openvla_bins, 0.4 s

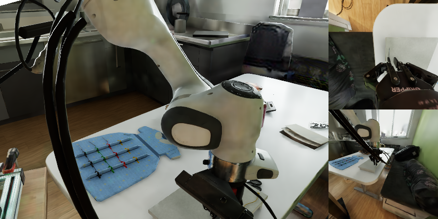R 129 271 586, -1 90 44, -67 -34 66, 20. Camera 572, 0 -90 -44

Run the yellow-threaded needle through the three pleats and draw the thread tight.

128 129 128 128 128 128 57
